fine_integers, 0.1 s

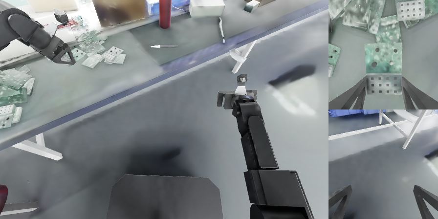R 607 -269 -82, 83 -10 -55, -2 -99 15, 99. L 615 375 76, 29 -14 -95, -52 -85 -3, 54. Base. Camera 216 26 437, 50 0 -87, 3 -100 2
60689,-26929,-8245,26434,838,14186,9903,61484,37538,7558,29298,-8288,4983,5372,0,0,0

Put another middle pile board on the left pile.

60698,-26926,-8224,26431,838,14192,9893,61516,37427,7709,29270,-8313,5042,4344,0,0,-2
